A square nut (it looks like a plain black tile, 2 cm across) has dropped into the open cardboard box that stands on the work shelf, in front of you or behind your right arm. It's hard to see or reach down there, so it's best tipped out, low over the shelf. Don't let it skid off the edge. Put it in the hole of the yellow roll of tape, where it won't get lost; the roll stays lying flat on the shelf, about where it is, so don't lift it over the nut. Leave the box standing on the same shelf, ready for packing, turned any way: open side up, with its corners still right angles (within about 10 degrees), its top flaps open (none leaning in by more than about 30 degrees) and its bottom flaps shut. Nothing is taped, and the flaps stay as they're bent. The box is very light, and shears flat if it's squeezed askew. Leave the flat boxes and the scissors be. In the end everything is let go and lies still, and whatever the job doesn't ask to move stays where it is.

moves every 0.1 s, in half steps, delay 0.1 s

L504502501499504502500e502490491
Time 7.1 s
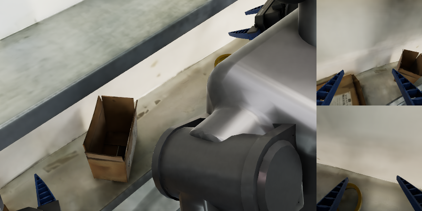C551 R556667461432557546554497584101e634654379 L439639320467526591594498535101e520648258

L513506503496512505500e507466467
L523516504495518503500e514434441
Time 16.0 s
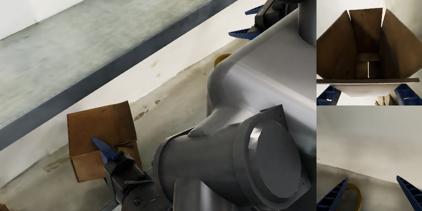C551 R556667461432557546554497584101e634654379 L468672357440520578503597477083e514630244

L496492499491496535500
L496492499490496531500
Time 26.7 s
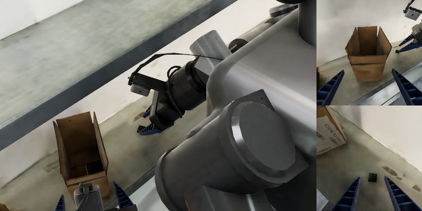C551 R490692391442581508512499599050e580643426 L467674336474528592596500527101e536623243

hold
hold
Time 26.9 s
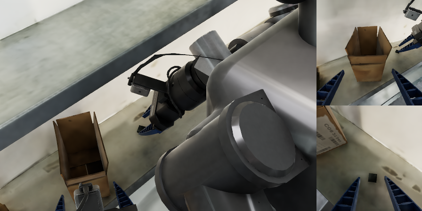C551 R490692391442581508513499599050e580643426 L467674336474528592596500527101e536623243

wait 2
R497502500
R497506500
R499508502
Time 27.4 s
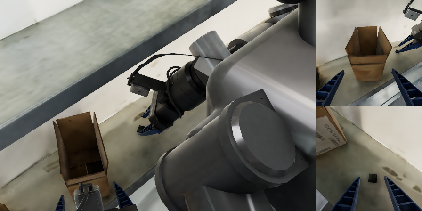C551 R490693391442581508513499599050e580643426 L467674336474528592596500527101e536623243

R500510500e510516488
R500512500500502500500e512518486
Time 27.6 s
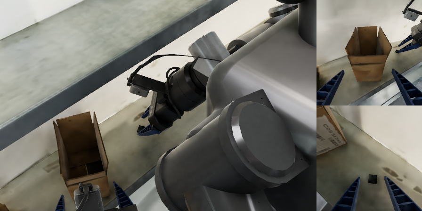C551 R490694391442581508512499599050e580644425 L467674336474528592596500527101e536623243

R500512500
R500508500
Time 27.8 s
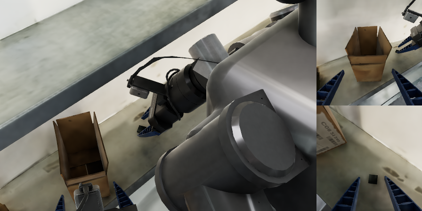C551 R490695392442581509513499599050e581645424 L467674336474528592596500527101e536623243

R500508500
R500510500
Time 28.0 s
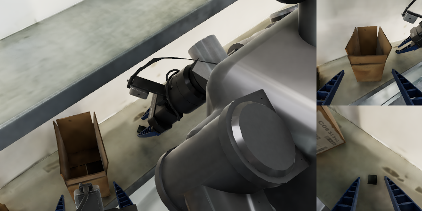C551 R489695392442581509513499599050e581645424 L467674336474528592596500527101e536623243

R502510501
R503510500e511512491
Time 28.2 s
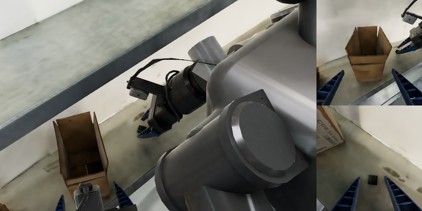C551 R489696392442581508514499599050e581646424 L467674336474528592596500527101e536623243

R503510500e511512491
R501510498
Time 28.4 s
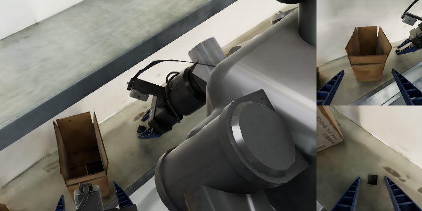C551 R490697391442581509513499599050e582647423 L467674336474528592596500527101e536623243

R500508500
R500508500
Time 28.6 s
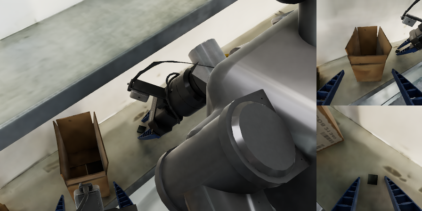C551 R489698392442581509514499599050e582647423 L467674336474528592596500527101e536623243

R501510498
R500500500
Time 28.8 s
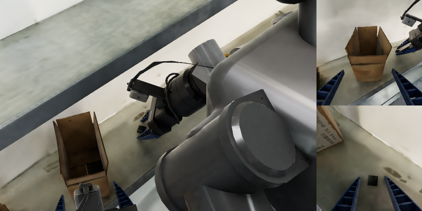C551 R489698392441580509514499599050e582647422 L467674336474528592596500527101e536623243

R500500500500500500500
hold
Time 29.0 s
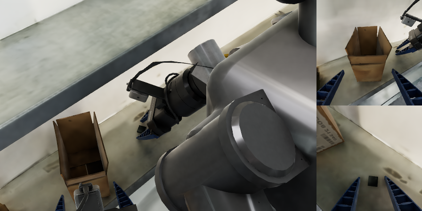C551 R489698392441580509514499599050e582647422 L467674336474528592596500527101e536623243

hold
hold
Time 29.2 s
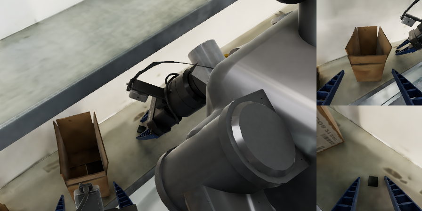C551 R489698392441580509514499599050e582647422 L467674336474528592596500527101e536623243

hold
R500502500500500500460
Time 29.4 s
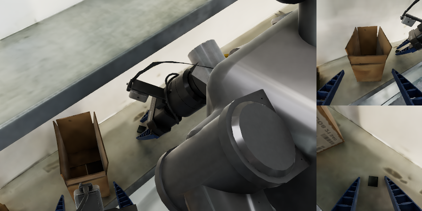C551 R489698392441580509514499599050e582647422 L467674336474528592596500527101e536623243

R500500500500500500460
R502500501500500500464
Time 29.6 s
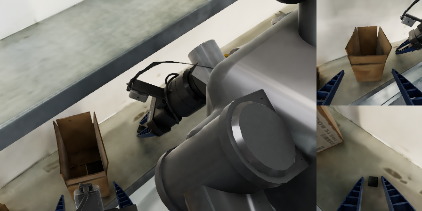C551 R489698392441580509514499599020e582647422 L467674336474528592596500527101e536623243

R502500501500500500481
R502502501500500500481
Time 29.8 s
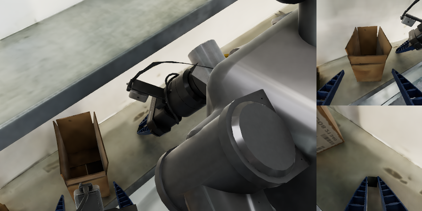C551 R489698392441580509514499599020e582647422 L467674336474528592596500527101e536623243

R500502500500500500481
R505488504500500503490
R508476507500500506490
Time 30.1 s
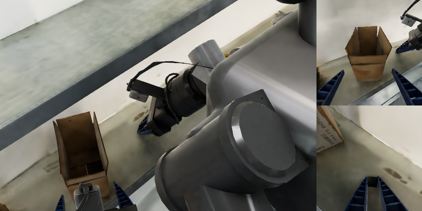C551 R489697392441580508513499599020e583647423 L467674336474528592596500527101e536623243

R515454516503500515490
R523438525503500524490
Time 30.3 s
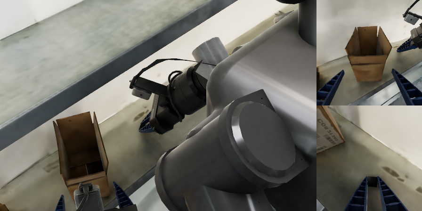C551 R491693393437577509513499599020e587646425 L467674336474528592596500527101e536623243

R523450522501500520490
R517464517501502514490e551508496
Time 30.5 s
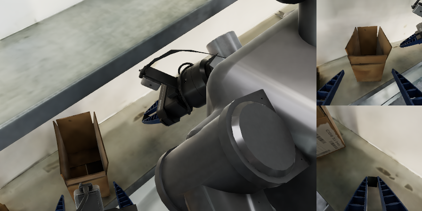C551 R493688396431572510513499599020e592646426 L467674336474528592596500527101e536623243

R508480509501502508490e528512489
R503494503
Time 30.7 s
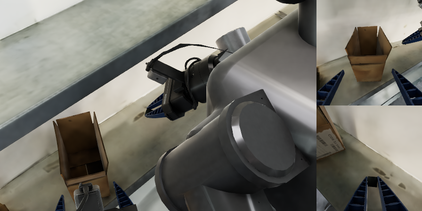C551 R494686397429570510514499599020e596646426 L467674336474528592596500527101e536623243

hold
R497496500
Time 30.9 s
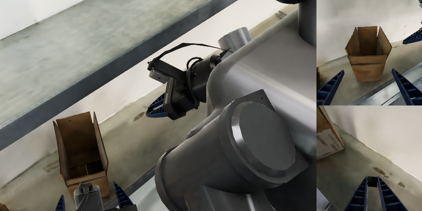C551 R494685397429569511514499599019e596647425 L467674336474528592596500527101e536623243

R497496500
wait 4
R502500501e500500500
R502498507498500499490e505504497
R507498514497502497490e513508490
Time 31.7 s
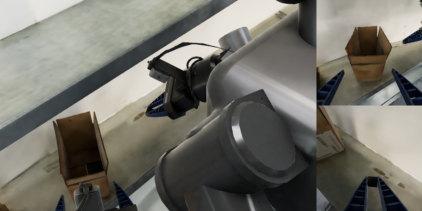C551 R494685397429570510514500599019e597647425 L467674336474528592596500527101e536623243

R512498523495502496490e523512486
R518500528492502493490e530516481
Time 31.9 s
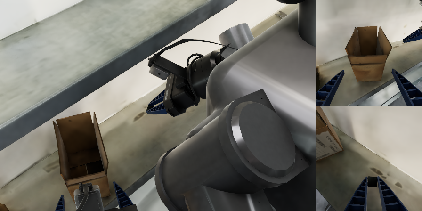C551 R495685399430571509514501599019e599648424 L467674336474528592596500527101e536623243

R523498538491504495490e537518476
R529498543491506495490e543518471
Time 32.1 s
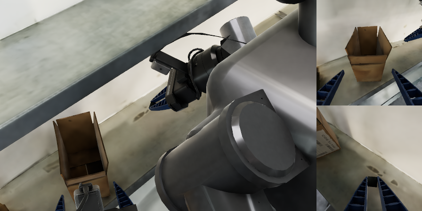C551 R497684403431572508515503599019e603650422 L467674336474528592596500527101e536623243

R538500551491506495490e547518467
R545500558493506496490e555516463
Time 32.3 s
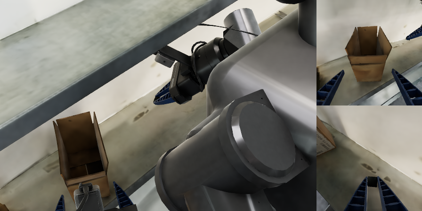C551 R501684408433574507516505599019e607651419 L467674336474528592596500527101e536623243

R557502562493506496490e558512460
R566502565494506498490e561508457
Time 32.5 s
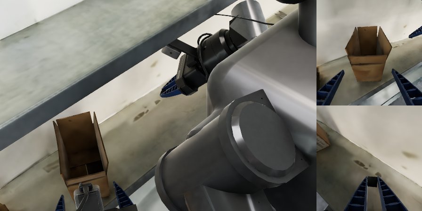C551 R506684414434575506517507598019e613652415 L467674336474528592596500527101e536623243

R573502568496506499490e562504456
R581502565497506497490e560500454
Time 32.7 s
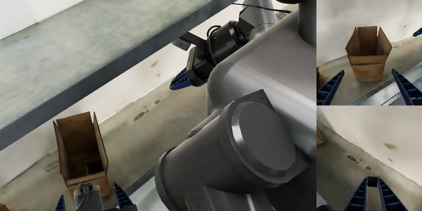C551 R513684421434575506518508598019e619653411 L467674336474528592596500527101e536623243

R587500564500506497490e559496453
R591498560503506497490e556494453
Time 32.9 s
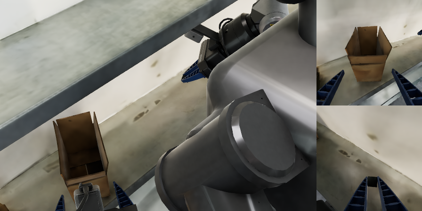C551 R522684427435575506519508598019e625653406 L467674336474528592596500527101e536623243

R591498554504506498490e556490453
R587496546507504498490e551486457
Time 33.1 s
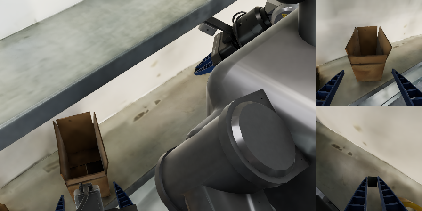C551 R531683433435576509520506598019e631652402 L467674336474528592596500527101e536623243

R581494541507502498490e544486461
R572492533505502497490e536486468
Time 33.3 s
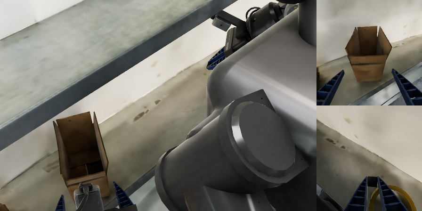C551 R539682437436576511520503598019e636650398 L467674336474528592596500527101e536623243

R562494527505504497490e529488472
R544496517505502497490e521490479
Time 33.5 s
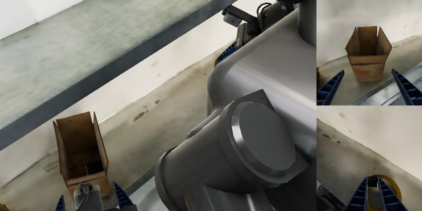C551 R545681440437576513521501598019e639649395 L467674336474528592596500527101e536623243

R526498507e512494486
R510500501e505498494
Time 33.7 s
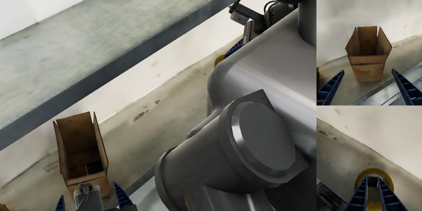C551 R548681441437577515522499598019e640648394 L467674336474528592596500527101e536623243

hold
hold
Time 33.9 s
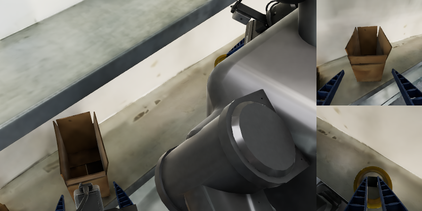C551 R549681441437577515522499598019e640648393 L467674336474528592596500527101e536623243

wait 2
R501506498500498497490
R500510500498498493490
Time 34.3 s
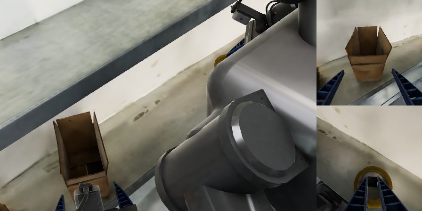C551 R549681441438577514522499598019e640648394 L467674336474528592596500527101e536623243

R499518502498496487490e514472549
R496520502499494486490e516462561
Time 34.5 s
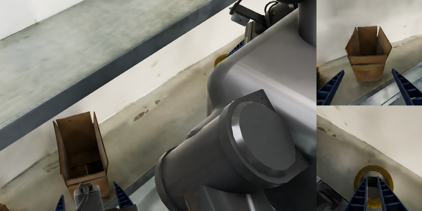C551 R548683441440579513521500598019e641646398 L467674336474528592596500527101e536623243

R500526500499492483490
R497524500497494485490
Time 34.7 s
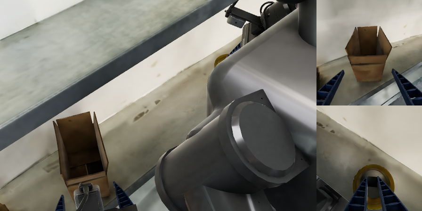C551 R549686441445583511518499598019e641644403 L467674336474528592596500527101e536623243

R496524502497494485490e494468559
R496522502497494485490e496460566
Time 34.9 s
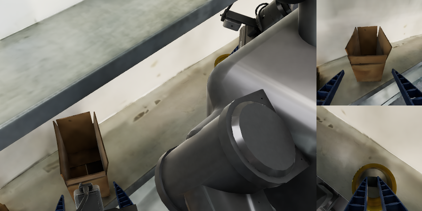C551 R548688441449586509517500599019e640641408 L467674336474528592596500527101e536623243

R500524503499494483490
R497522500497494485490
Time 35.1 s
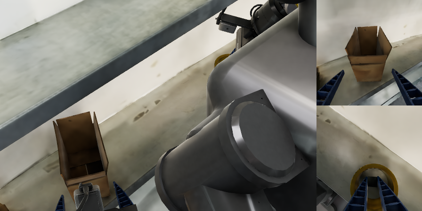C551 R548691441454589507515500599019e639639413 L467674336474528592596500527101e536623243

R496518502499496489490e488470545
R496514505499498492490e496462544
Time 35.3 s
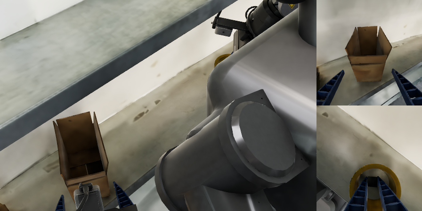C551 R547693441457590506514500599019e638637417 L467674336474528592596500527101e536623243

R503512503501498493490
R499506502501500496490
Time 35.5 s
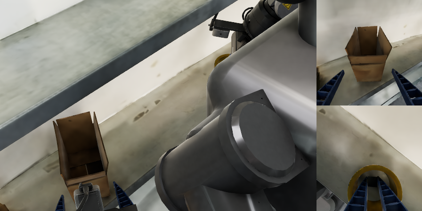C551 R548694441460592505513500599019e637634420 L467674336474528592596500527101e536623243

R499502502500500497514e498480517
R500500503500500500506e503480515
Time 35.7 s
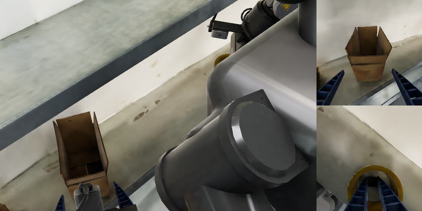C551 R547694441461592505513500599020e637633421 L467674336474528592596500527101e536623243

R503500503
R502502501
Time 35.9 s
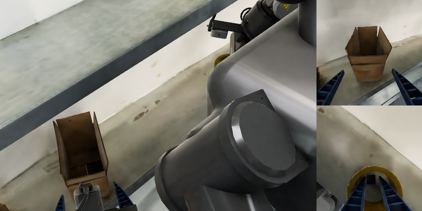C551 R548694441461592505513500599025e637632422 L467674336474528592596500527101e536623243

hold
hold
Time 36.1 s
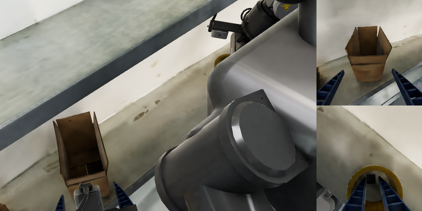C551 R548694441461592505513500599025e638632422 L467674336474528592596500527101e536623243

hold
R503486500500500506500
R503472500502500513500
R510460501503500521500
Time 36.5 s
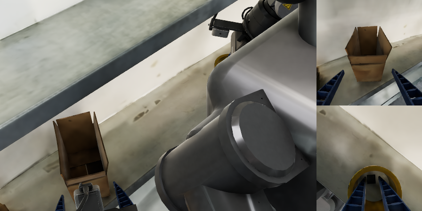C551 R547691441456590506513500599025e641630420 L467674336474528592596500527101e536623243

R517454499503500527500e567460452
R524456500505502528500e569462438
